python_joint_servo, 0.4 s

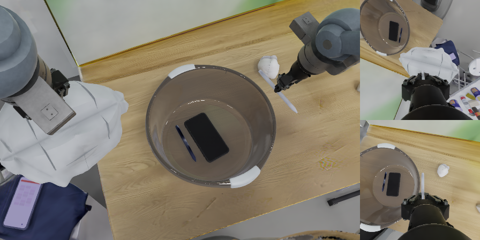R joints -84 -46 28 110 133 -37 5, 429 -357 197, 19 6 -98, 19 -98 -2, 11. L joints 82 54 -71 -106 -25 -18 68, 469 182 410, 32 3 -95, -39 92 -10, 11. Camera 119 63 948, 39 -16 -91, -37 -93 0
right.servo_j([-1.473, -0.794, 0.496, 1.924, 2.328, -0.649, 0.091])
right.gripper.move(0.011)
left.servo_j([1.437, 0.948, -1.234, -1.846, -0.441, -0.308, 1.182])
left.gripper.move(0.011)

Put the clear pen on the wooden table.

right.servo_j([-1.438, -0.819, 0.346, 1.839, 2.191, -0.617, -0.106])
right.gripper.move(0.000)
left.gripper.move(0.000)
